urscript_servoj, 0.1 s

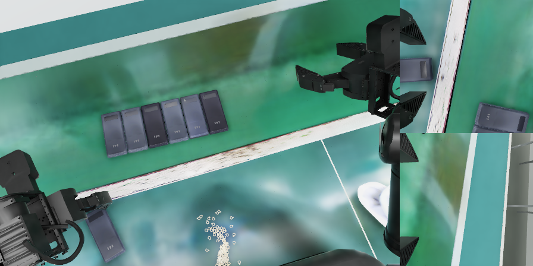R joints 5 -13 -21 -138 12 74 49, 479 -345 122, 77 21 -60, 25 -97 -2, 108. L joints -2 65 -18 -139 140 26 90, 297 214 62, 14 -2 -99, 20 -98 5, 74. Camera 150 12 743, 34 -10 -93, -28 -96 0
servoj([0.0786, -0.2309, -0.3696, -2.4076, 0.2106, 1.2954, 0.8492]) # right
rq_move(0) # right
servoj([-0.0310, 1.1288, -0.3165, -2.4346, 2.4505, 0.4562, 1.5636]) # left
rq_move(79) # left

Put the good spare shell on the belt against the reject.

servoj([-0.0512, 1.1635, -0.3908, -2.4744, 2.4691, 0.3768, 1.5692]) # left
rq_move(92) # left
